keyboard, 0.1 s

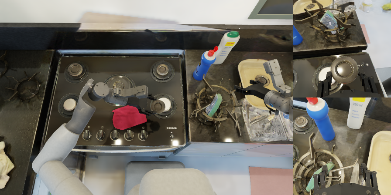R 425 766 365, -25 69 68, 94 2 33, 72. L 32 820 287, 85 52 -3, -4 0 -100, 59. Camera 982, 0 93 37, 100 0 0

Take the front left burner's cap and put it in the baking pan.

R> a23 s8 q5 j1 L> x40
